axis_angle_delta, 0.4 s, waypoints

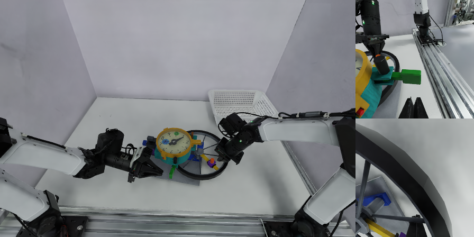R 261 -175 62, 18 28 -94, -53 -78 -34, 0. L 137 68 149, -14 -96 -26, -98 17 -7, 0. Camera -174 11 666, 75 0 -66, 2 -100 2

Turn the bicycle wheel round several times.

right position: 6.4 0.8 0.4; rotation: 0.34 -0.36 0.87 2.4
left position: -0.1 -0.1 0.0; rotation: 0.16 0.99 -0.04 0.3
